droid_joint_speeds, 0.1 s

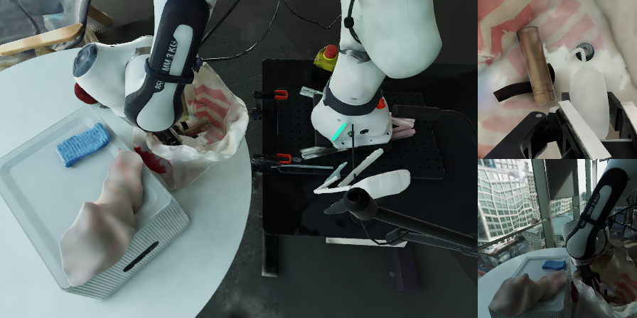R joints 17 22 -3 -130 1 133 -2, 425 108 57, -33 -9 -94, -27 96 1, 40. Camera 243 514 777, 3 -45 -89, -100 -7 0

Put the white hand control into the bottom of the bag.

[0.00, 0.02, 0.01, 0.04, -0.01, -0.06, 0.01, 1.00]
